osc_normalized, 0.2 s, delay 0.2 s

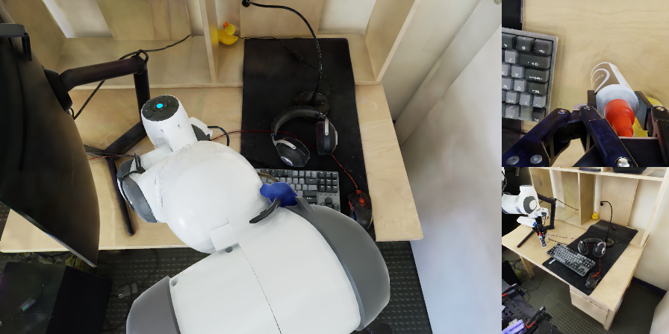R 535 255 112, 1 0 -100, -10 100 0, 41. Camera 167 87 936, 45 0 -89, 0 -100 0

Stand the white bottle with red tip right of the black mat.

[0.045, -0.196, 0.150, 0.000, 0.000, 0.000, 0.51]
